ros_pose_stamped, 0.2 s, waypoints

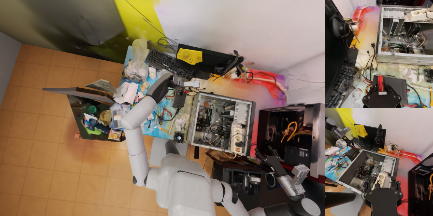R 255 -431 413, 76 30 -58, 36 -93 -1, 70. L 560 39 197, 6 -51 -86, -99 -11 0, 16. Camera 308 174 1111, 10 2 -100, 20 -98 0
right_pose: {position: {x: 0.2551, y: -0.4312, z: 0.4132}, orientation: {x: -0.874, y: -0.161, z: -0.451, w: 0.088}}
right_gripper: {position: 0.0704}
left_pose: {position: {x: 0.5595, y: 0.0387, z: 0.1970}, orientation: {x: 0.719, y: -0.643, z: 0.196, w: 0.176}}
left_gripper: {position: 0.0157}

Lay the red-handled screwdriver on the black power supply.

left_pose: {position: {x: 0.5682, y: 0.0438, z: 0.1950}, orientation: {x: 0.718, y: -0.645, z: 0.194, w: 0.175}}
left_gripper: {position: 0.0000}
